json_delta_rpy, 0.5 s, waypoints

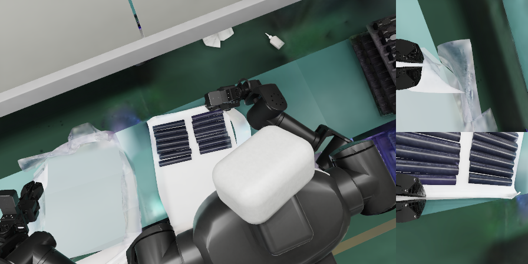R 389 -55 28, 22 45 -86, 97 -15 17, 2. L 351 627 83, 66 -15 -74, -35 -93 -12, 2. Camera 138 102 1176, 14 -7 -99, -39 -92 1

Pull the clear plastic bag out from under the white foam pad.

{"right": {"position": {"x": 0.0, "y": 0.2, "z": 0.1}, "grip": 0.00}, "left": {"position": {"x": -2.2, "y": 16.8, "z": -1.6}, "rotation": {"roll": 1.1, "pitch": -0.4, "yaw": 0.6}, "grip": 0.00}}
